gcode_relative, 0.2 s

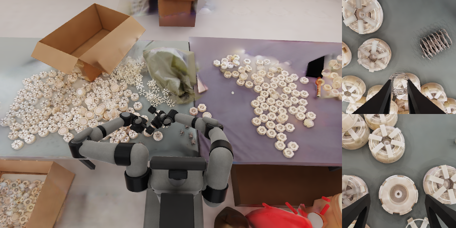R 475 144 56, 31 50 -81, 85 -53 0, 68. L 370 226 102, -4 -7 -100, -86 51 0, 20. Camera -188 19 1233, 52 1 -85, 3 -100 0

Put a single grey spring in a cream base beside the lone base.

T1 G91 G1 X3.7 Y-20.6 Z9.5 A-0.5 B-0.5 C1.2 S73.0
T2 G91 G1 X9.7 Y-6.5 Z-0.6 A0.1 B-0.3 C2.7 S13.0
